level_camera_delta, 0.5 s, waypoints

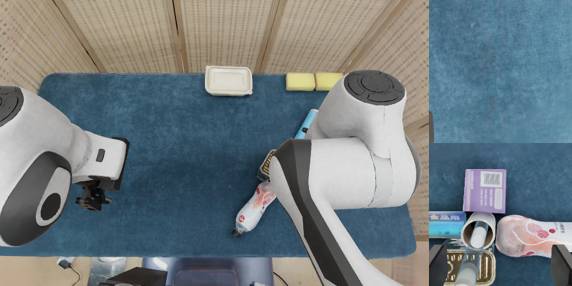R 235 582 145, 10 99 -9, -53 -3 -85, 64. L -229 559 119, 2 100 -2, -8 -2 -100, 85. Camera 866, 1 94 35, 100 -1 0

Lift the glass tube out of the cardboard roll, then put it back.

R475536567493540490497
